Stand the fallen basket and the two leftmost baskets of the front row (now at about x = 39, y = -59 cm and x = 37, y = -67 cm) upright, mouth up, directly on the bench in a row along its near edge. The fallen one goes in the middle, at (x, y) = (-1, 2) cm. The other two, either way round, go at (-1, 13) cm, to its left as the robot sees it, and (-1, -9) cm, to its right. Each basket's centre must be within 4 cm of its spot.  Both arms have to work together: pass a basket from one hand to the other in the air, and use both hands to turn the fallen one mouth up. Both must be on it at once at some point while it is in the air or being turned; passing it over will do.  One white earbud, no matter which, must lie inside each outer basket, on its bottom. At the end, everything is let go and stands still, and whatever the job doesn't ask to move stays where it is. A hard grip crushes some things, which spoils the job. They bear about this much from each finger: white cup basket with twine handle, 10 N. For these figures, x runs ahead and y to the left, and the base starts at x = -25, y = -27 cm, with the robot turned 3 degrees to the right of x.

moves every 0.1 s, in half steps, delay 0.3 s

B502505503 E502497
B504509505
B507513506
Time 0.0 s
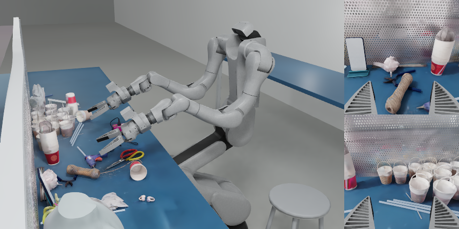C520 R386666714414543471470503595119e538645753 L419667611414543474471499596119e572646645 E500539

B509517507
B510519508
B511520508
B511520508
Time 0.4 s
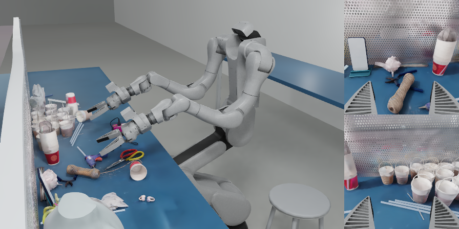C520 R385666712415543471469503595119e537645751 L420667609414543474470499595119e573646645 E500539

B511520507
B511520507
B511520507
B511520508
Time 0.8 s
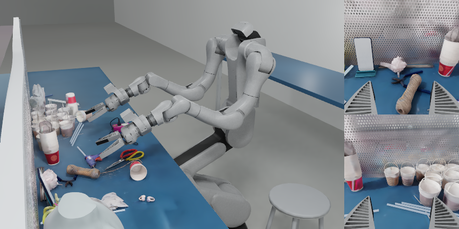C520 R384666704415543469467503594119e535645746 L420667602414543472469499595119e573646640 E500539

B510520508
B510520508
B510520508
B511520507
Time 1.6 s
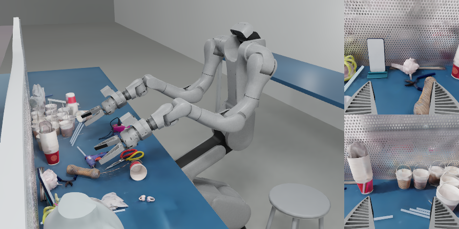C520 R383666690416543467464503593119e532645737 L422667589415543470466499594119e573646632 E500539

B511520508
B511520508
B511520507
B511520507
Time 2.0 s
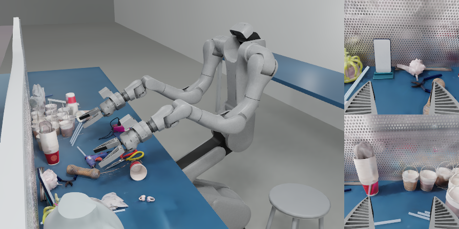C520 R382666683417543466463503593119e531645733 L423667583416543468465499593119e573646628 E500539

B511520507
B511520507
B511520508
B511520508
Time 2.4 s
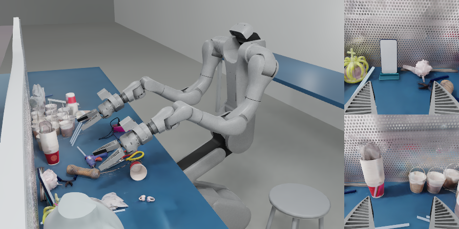C520 R382666676417543464462503592119e530645727 L424667576416543467463499593119e573646623 E500539

B511520508
B511520507
B511520507
B511520507
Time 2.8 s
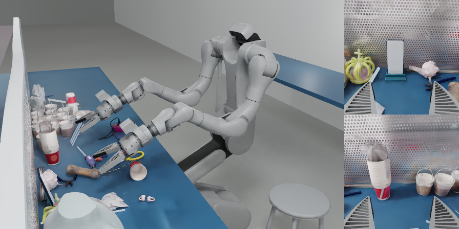C520 R381666668418543463460503592119e528645722 L425667569417543466462499592119e574646619 E500539

B511520508
B511520508
B511520508
B508516505
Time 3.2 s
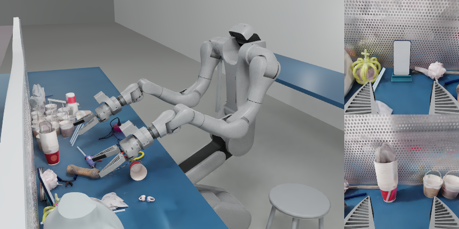C520 R381666661418543462459503591119e527645717 L426667563417543465460499592119e574646615 E500539

B506511503
B504507502
B503504501
hold
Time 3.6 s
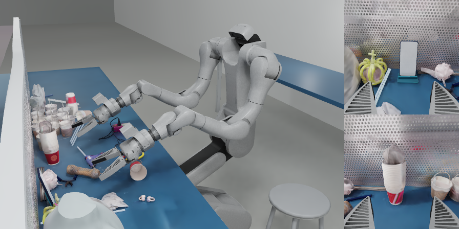C520 R381666655419543461458503591119e527645713 L427667557418543464459499591119e575646611 E500539

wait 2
R512490526494504495500 L518500504
R524482549488508492500 L537502506501498498500
R534484555485508489500 L547510509502496496500
R536490554486508487500 L549512508502496496500
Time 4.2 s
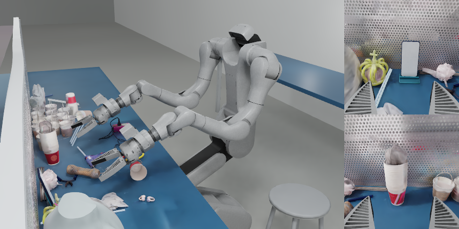C520 R381664656419543461459505591119e527646712 L428666557417543463459499591119e576647611 E500539

R536486554486508487500 L550512506502496496500
R537486553486508487500 L550512506502496496500
R536484554485508489500 L550510506502496496500
R535484552485508489500 L550510506500494496500
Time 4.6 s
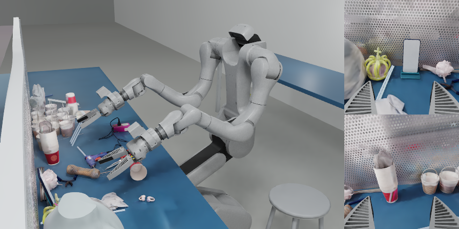C520 R386660669419545462466517592119e529646712 L436666559419544462457499590119e581649614 E500539

R535488554487508490500 L550510506500494496500
R533486553487510490500 L549510509
R531490556489512490500 L550510510502496496500
R527500565495514491500e493522572 L552512507502496496500
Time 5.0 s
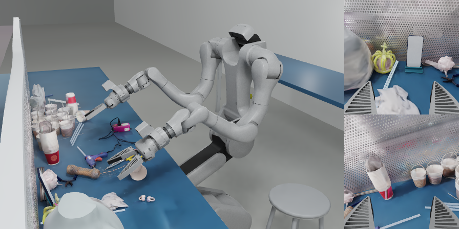C520 R392656681420547463474528592119e530647712 L445667560421546460454499589119e586652617 E500539

R520510589503520495495e509522557 L554512507502496496500
R517516596506526496495e529518533 L557512507503496495500
R503530570514526504492 L565512508503494495500
R489540548520526509494 L571510509502494496500
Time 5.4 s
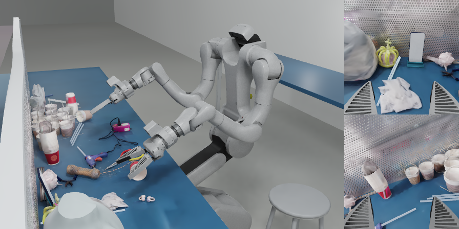C520 R396654691419548468484535592116e532649717 L454668562422547459453499588119e593654621 E500539

R487550542524524511492 L575512511503494495500
R486554540525524512495e549516532 L576514511501494494500
R481558542525524512492 L576512511501494494500
R475560544524524511494 L576514511503494495500
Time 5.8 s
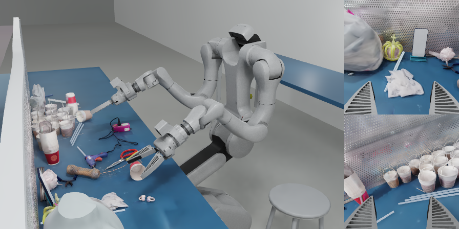C520 R394659702412545489500523597104e539652723 L467669564425549457450499587119e600655625 E500539

R468560536521520507495 L566512509502494496500
R462558529515514505500 L558512507502494496500
R453546525511510505500 L554510508502496496500
R450542521508508506500 L552510507502496496500
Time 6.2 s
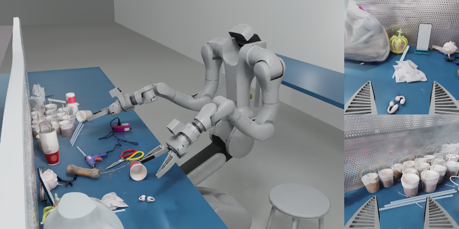C520 R388671710408539511515507599095e543654725 L480670566427551454447500585119e609655630 E500539

R470522508505504504500 L533508504
R473518505 L531508504502498496500
R468522507504502502500 L534506503500496496500
R465524513 L532506506
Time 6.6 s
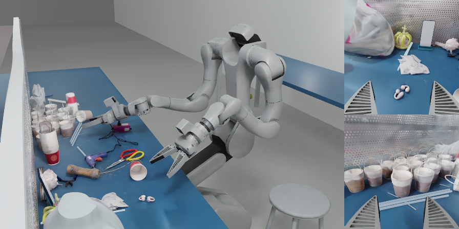C520 R381679714408535519520502598094e540653724 L487670567429552453445500584119e615655634 E500539

R480510506 L520506505
R482506505 L518506504
R481508507 L519502502
R481508509 L517500501500498500500
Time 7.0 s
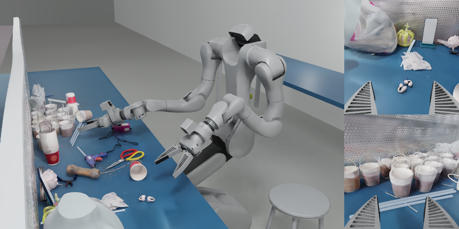C520 R375684715408534520521500598094e535652723 L493671568431554452444501583119e619655636 E500539

R483506508 L513500501
R486506507 L513500501
R488504507 L513498501
R488504507 L511498501501498498500
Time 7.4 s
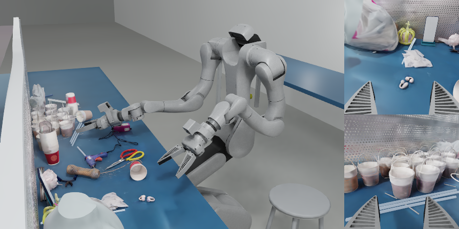C520 R372686715408534520521500598094e533651723 L495672569431554452443501582119e621654637 E500539

R489504506 L511500501
R491502505 L509500500
R496498505 L507500499
R497498505 L504502500
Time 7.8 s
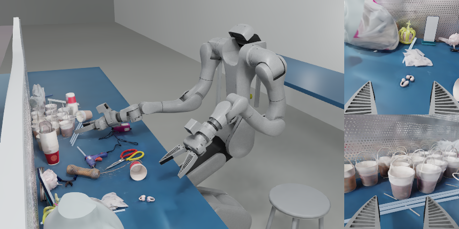C520 R370688716408534520521500598094e531650722 L497672569432555452443501582119e622654638 E500539

R498498504 L504502500
R498498504 L506502501
R498496504 L506504501
L504502500
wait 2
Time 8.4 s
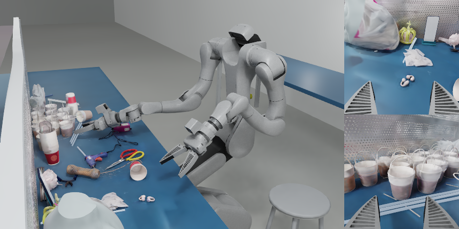C520 R369688716408534520521500598094e530650722 L498672569432555452443501582119e623654638 E500539

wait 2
L491508496499510502490
L483518490499518506490
L475528488497528507478
L469534490497532507484
L468536487497534507477
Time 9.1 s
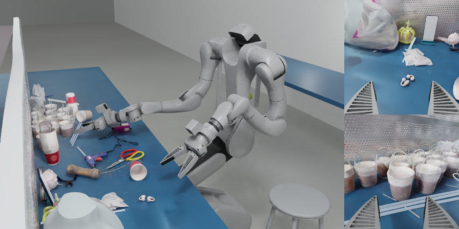C520 R369687716408534520521500598094e530650722 L497672568429554454446500584111e625653636 E500539

L469534486497534507484
L483522490497520505493
L485516491498516504484
L480514495497520505484
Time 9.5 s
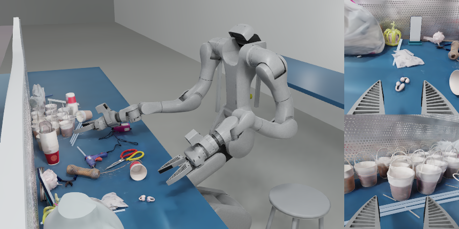C520 R369687716408534520521500598094e530650722 L490680565417548473469499595073e634649625 E500539

L483512490497518505493
L486510493498514504500
L489504495498508504500
L491500496500508504490
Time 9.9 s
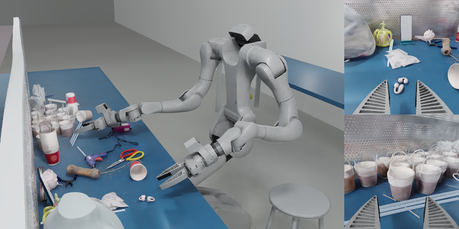C520 R369687716408534520521500598094e530650722 L488684563413546482480500598056e636646617 E500539

L490502498500510504490
L489504495498510504495
L489504495498510504500
L489502495498508504500
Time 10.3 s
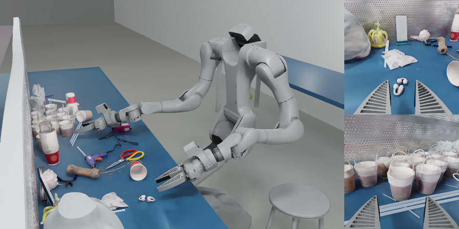C520 R369687716408534520521500598094e530650722 L486686563411544487486500599046e636645613 E500539

L494498495
L496494498
L497494501
L497494501
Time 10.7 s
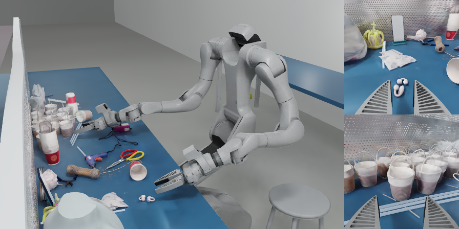C520 R369687716408534520521500598094e530650722 L485687562410543491491501600046e635645611 E500539

L497494501
L497494501
hold
hold
hold
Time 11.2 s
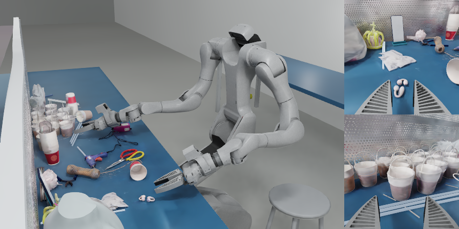C520 R369687716408534520521500598094e530650722 L484686562410543491491501600046e635645610 E500539

hold
R481506502500500500495 L487512500
R464512505500500500495 L474522499
R458510509501502503495 L461530497501498498500
R461508508501502503495 L454534494500496500500
R466508506499500502495 L459528494
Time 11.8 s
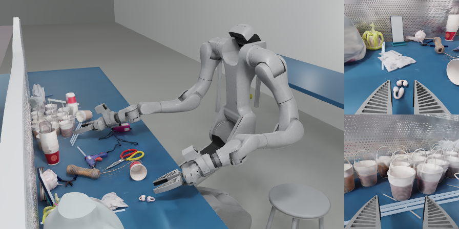C520 R366689717408534520521500598088e527649721 L482688562410542492491500600046e632645610 E500539

R469504505499500502495 L467522496
R470506508500500500495 L476516495
R471506506 L482514496
R472504507 L488510497
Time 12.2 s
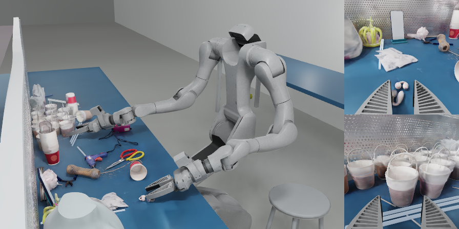C520 R359692718408533520521500598080e520645720 L474694561410542491490500600046e626647608 E500539

R475502506 L494508499
R480500506 L496506500
R482500505 L497506501
R485502504 L497504501
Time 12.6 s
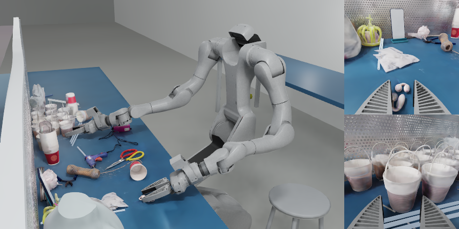C520 R354694719408534520521499598077e514642718 L472696561410542491490500599046e623648608 E500539

R485500504 L497506501
R488500503 L497506501
R489500504499502502495 L498504499499500497495
R492500503499502502495 L500502500498500499495
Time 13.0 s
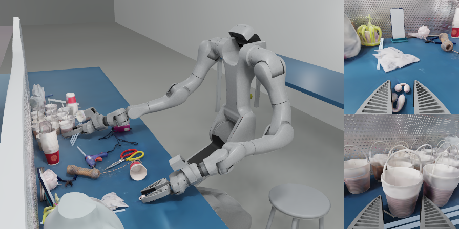C520 R351694720408534520521499598077e511639717 L471697561410542491490500599046e623648608 E500539

R494498499499500502495 L502504501500498500495
R496498498499500502495 L501504503500498500495
R500498500500500500495 L501504503501500498495
R500498500500500500495 L501502503499500497495
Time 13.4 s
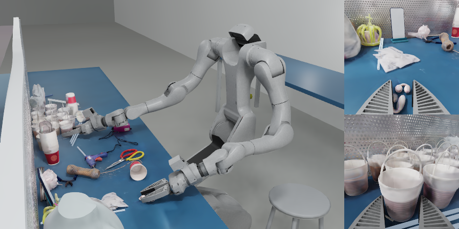C520 R350695720408533521522500598071e508637716 L471697560410542490490500599040e622648607 E500539

R502502501500500500495 L501502503500500500495
R504506502500500500495 L502502501500500500495
R502502501500500500495 L502502501500500500495
R502504501500500500508 L500502500500500500495
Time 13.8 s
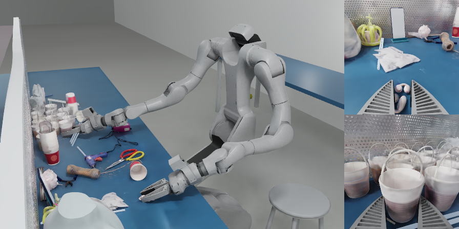C520 R349694720408533520522500598066e508636716 L471697561410542490489501599032e622648608 E500539

L500502500500500500495
L500502500500500500495
L500502500500500500495
L500502500500500500508
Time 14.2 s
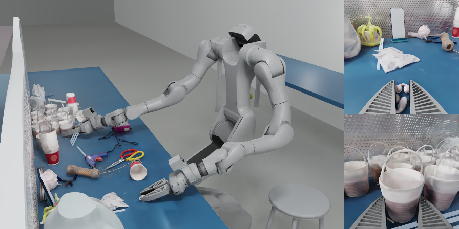C520 R349694720408533521522500598066e508636716 L471697561410542490489501599028e622648608 E500539

R503484499 L502488501
R504472500 L502474501
R523460498 L501464503
R543456493 L498460504498502499500
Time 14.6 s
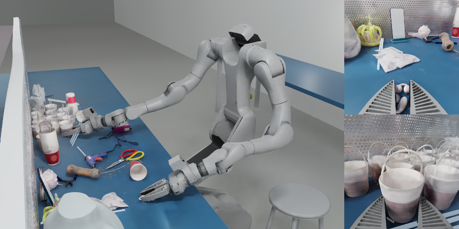C520 R349694720408533520522500598066e509637716 L471697561410542490489501599028e622648608 E500539

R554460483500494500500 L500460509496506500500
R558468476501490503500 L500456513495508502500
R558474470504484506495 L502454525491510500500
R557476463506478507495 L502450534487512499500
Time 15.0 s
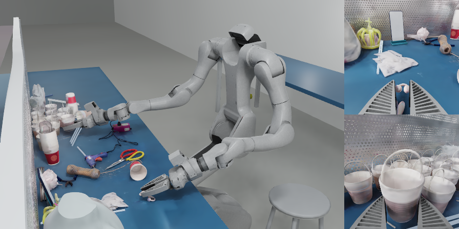C520 R355683718407532519520500598063e518644721 L471690562410543491491502600028e624647607 E500539

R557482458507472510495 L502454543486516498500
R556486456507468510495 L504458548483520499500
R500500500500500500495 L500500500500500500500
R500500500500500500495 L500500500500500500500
